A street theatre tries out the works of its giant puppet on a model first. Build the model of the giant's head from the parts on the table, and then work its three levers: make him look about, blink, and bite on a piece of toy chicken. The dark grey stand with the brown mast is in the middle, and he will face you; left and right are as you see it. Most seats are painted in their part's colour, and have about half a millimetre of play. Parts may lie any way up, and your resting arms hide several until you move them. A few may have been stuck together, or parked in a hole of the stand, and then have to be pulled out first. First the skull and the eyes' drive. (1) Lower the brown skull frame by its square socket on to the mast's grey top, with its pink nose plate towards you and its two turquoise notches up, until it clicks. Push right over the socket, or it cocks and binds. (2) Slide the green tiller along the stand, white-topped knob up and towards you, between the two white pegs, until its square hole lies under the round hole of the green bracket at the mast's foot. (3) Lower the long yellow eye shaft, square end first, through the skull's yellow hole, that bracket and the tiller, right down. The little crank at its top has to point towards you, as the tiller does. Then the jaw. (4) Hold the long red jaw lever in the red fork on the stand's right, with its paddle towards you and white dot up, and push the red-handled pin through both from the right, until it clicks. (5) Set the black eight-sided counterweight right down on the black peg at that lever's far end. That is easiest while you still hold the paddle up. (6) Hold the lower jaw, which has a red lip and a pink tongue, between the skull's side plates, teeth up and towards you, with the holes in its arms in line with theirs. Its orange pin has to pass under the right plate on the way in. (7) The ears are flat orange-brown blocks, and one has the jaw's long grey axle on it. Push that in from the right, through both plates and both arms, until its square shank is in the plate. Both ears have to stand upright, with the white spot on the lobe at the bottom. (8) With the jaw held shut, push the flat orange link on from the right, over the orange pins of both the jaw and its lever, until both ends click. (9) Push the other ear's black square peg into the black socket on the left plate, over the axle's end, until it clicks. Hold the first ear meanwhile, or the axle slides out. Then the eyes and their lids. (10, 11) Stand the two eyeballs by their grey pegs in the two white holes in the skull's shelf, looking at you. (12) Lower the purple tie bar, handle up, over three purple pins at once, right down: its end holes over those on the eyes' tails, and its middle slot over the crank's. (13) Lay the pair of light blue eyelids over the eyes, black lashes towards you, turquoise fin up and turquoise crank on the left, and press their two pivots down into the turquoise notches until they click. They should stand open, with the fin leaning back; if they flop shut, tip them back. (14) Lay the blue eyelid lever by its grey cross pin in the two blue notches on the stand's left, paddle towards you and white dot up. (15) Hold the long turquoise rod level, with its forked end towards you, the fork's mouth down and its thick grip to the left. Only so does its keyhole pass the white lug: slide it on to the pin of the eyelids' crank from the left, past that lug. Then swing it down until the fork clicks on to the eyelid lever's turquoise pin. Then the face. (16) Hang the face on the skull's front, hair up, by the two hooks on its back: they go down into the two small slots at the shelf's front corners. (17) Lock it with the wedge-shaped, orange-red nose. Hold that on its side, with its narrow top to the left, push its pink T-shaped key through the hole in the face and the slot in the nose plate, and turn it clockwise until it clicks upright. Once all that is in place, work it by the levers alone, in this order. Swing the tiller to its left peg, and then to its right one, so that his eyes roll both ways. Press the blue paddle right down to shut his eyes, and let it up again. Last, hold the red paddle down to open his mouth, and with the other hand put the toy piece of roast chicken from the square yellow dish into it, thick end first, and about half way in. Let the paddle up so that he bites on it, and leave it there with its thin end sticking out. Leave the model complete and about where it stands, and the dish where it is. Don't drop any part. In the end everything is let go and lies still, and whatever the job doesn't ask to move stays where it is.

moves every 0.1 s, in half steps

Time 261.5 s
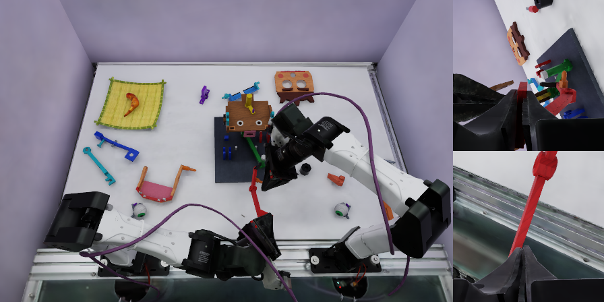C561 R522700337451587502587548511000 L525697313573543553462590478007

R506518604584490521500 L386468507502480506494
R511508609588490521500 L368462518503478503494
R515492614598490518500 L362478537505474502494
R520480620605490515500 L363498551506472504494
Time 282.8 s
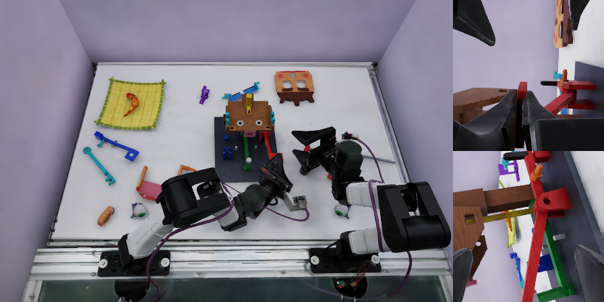C561 R553715382460530587519595476081 L540713367566499575503600499007

L497504499
hold
hold
hold
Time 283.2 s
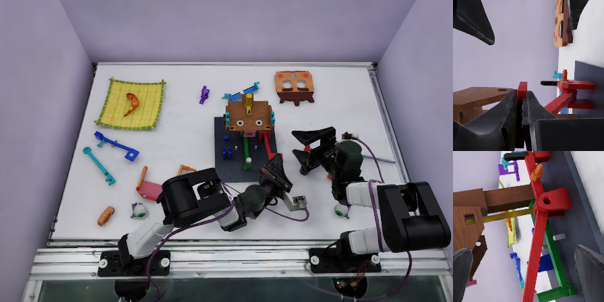C561 R553715382460530587519595476081 L540713367566498575503600499007

R513526506493508479460
R526552512483516457460
R531558514479520442463
R530548519480518433491
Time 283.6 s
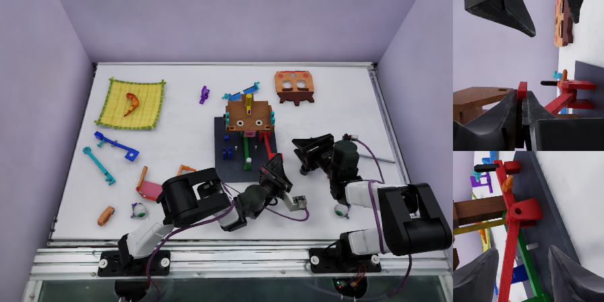C561 R555721382470541586533589469037 L540713367566498575503600499007

R532532518485514429494
R537526514484512425500
R540526505483510423500
R540522500481508422500
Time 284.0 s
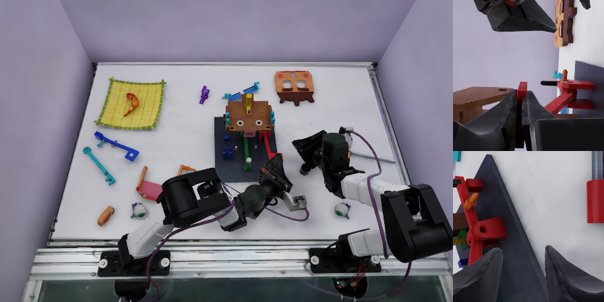C561 R557724384488553584558572463034 L540713367566498576503600499007

R540518498481506424500
R539512497483506428500
R537508497484504431500
R538512495483504436500
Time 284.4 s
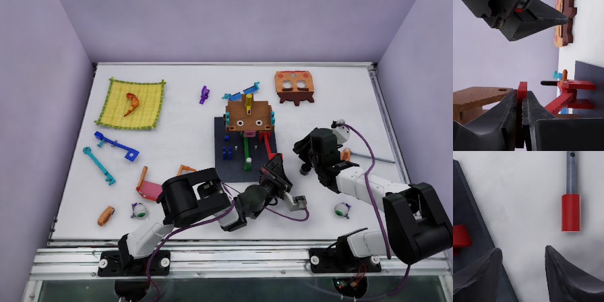C561 R560725383505558581578549460034 L540713367566498576503600499007

R536512493483502440500
R534512494482502445500
R530506496484502450500
R525502498488502453500
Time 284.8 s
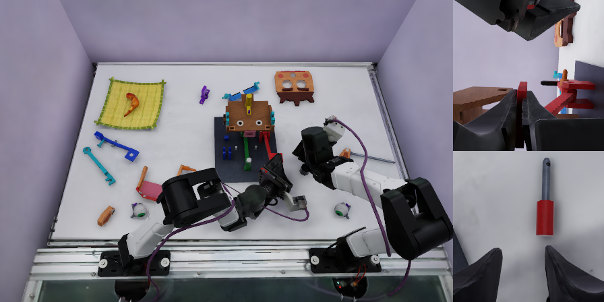C561 R563726382517560578586529459034 L540713367566498576503600499007

R523498498488502455500
R522498496488500455500
R519494500488500460500
R517492500490502465500
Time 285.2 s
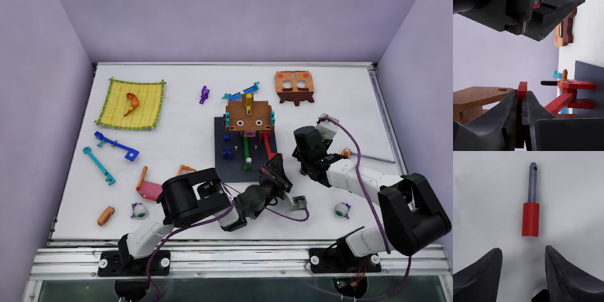C561 R565726381526559576591510460034 L540713367565498576503600499007

R513494502493502475500
R511496502495504480500
R509498501495504487500
R508500504497504491500
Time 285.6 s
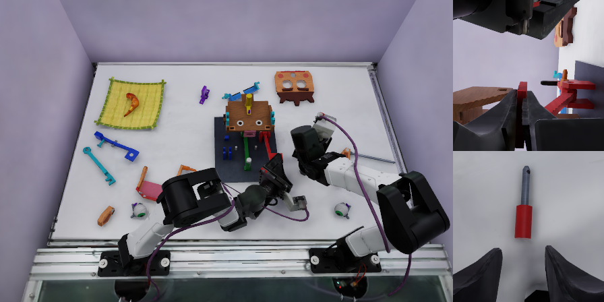C561 R566726381530558576592504461034 L540713367565498576503600499007

R506498504497504492500
R504498505497504492500
R504498505498502494500
hold
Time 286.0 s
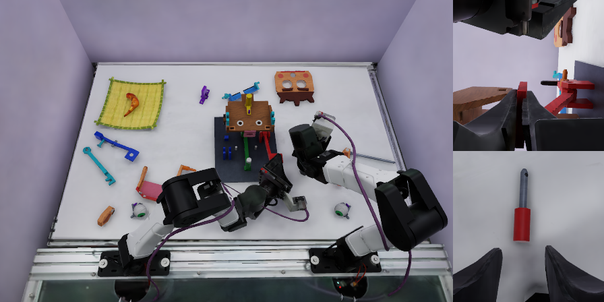C561 R566725381532558575592501460034 L540713367566498575503600499007

hold
hold
hold
hold
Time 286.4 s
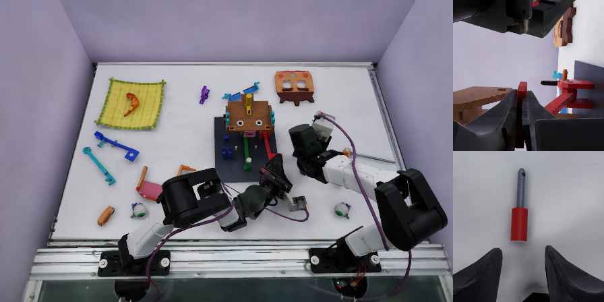C561 R566726381533558574592500460034 L540714367566498575503600499007

hold
R494512513503506503500
R489524523503510503500
R488524526506510504500
R492524524506508506500
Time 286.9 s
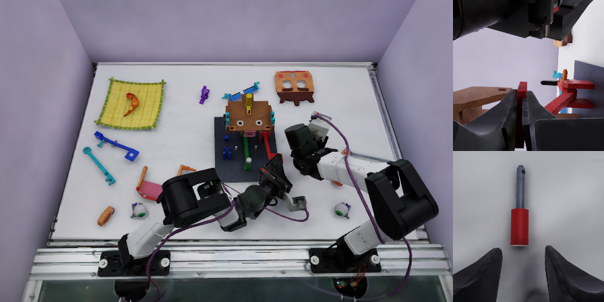C561 R566730383536560572591496458034 L540714367566499575503600499007

R495516521509506507500
R497512520512506509500
R500516517509504507500
R503516514506504506500
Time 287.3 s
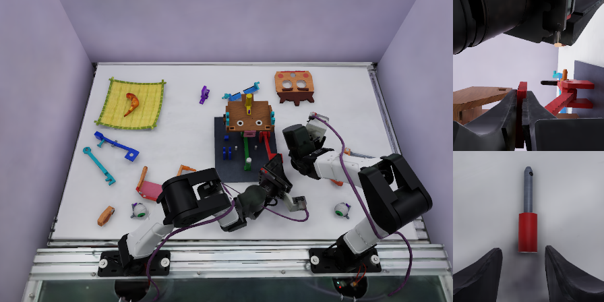C561 R565732385535559573591498458034 L540714367566499575503600499007

R506518511506504506500
R509522507504504505500
R510524503
R509526501501502504500
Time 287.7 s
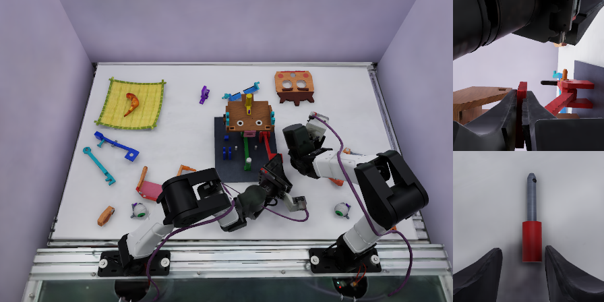C561 R565734387536558573590499457034 L540714367566499575503600499007

R509522497
R508522493
R507518491
R507518489
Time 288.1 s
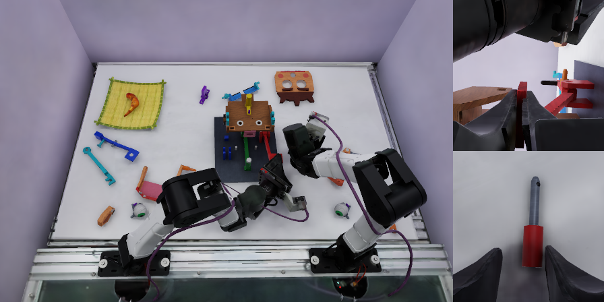C561 R566734387536557574590500456034 L540714367566499575503600499007

R509518488
R509518488
R507516489
R502510495
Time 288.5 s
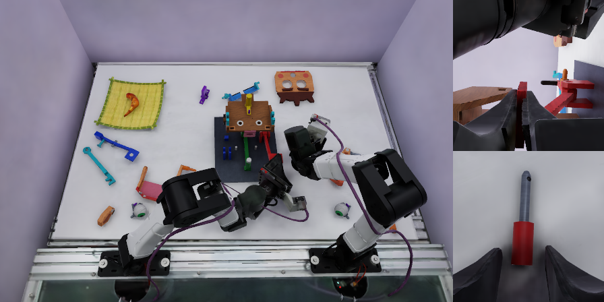C561 R567736386537558573590499455034 L540714367566499575503600499007

R497504499
R496502501
hold
hold
